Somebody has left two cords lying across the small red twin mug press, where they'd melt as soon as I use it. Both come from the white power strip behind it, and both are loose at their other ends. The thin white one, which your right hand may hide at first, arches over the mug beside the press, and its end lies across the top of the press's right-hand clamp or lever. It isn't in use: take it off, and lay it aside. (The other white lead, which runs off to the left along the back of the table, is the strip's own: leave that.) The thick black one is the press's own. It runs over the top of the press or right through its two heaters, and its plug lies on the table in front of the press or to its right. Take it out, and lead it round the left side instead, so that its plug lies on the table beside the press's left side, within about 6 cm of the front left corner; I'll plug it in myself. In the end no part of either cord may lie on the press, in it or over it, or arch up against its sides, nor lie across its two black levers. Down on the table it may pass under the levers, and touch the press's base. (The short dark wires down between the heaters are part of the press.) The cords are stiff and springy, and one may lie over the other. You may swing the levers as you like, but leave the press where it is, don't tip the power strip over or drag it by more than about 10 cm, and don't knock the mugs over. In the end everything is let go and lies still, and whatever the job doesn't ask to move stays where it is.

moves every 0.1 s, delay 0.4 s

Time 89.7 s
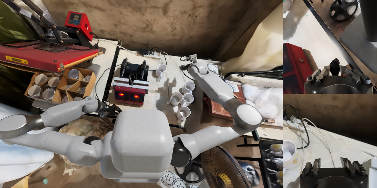C568 R591737411499578563598487518050e624656283 L465767321551586506439541432026e361658269

L479507543506512512490
L489506538504508508490
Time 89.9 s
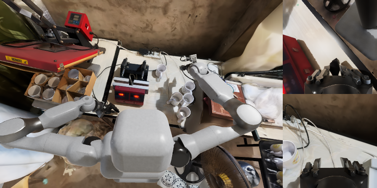C568 R591737411499578563598487518050e624656283 L454771328543589511432540439026e360660267

L497507531502503504490
L502507523
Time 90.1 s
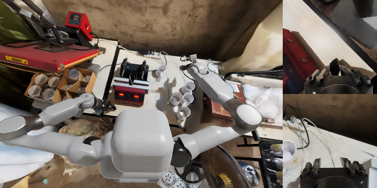C568 R591737411499578563598487518050e624656283 L450772334538592512426538444026e361658270

L503507521
L501505512e504504510
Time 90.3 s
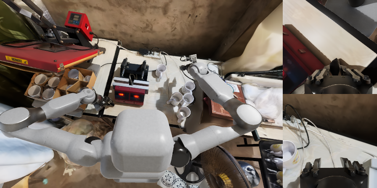C568 R591737411499578563598487518050e624656283 L445774343531594513419534453026e366652280

L500502505e500504502
hold
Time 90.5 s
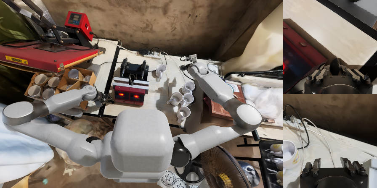C568 R591737411499578563598487518050e624656283 L446775348531594513418533454026e369651285

hold
hold
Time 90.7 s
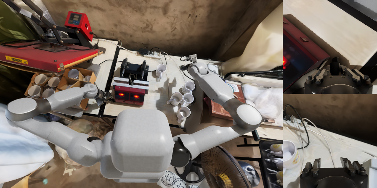C568 R591737411499578563598487518050e624656283 L447776351530594513418533454026e370651288

L499500501500500500514
L499500501500500500506
